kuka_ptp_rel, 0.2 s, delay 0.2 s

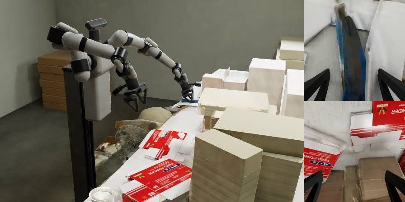R joints -110 72 -104 -102 -47 -50 -24, 354 -263 274, 29 9 -95, 3 99 10, 85. L joints -42 67 -62 -57 79 25 -16, 393 571 21, 42 7 -91, 16 -99 0, 67. Camera 926 -1647 841, -33 88 -34, 94 35 0

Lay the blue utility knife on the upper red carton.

R: GRIP(86.4)
L: PTP_REL {A1 0.02, A2 0.24, A3 -0.14, A4 -0.33, A5 0.18, A6 -0.25, A7 0.24}
L: GRIP(10.6)
